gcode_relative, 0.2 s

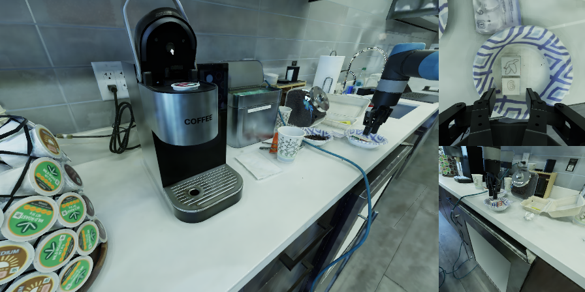R 554 -258 72, 0 0 -100, -18 -98 0, 41. Camera 364 613 353, 72 -50 -48, -57 -82 0

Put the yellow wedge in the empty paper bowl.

G91 G1 X-0.7 Y-0.3 Z-0.1
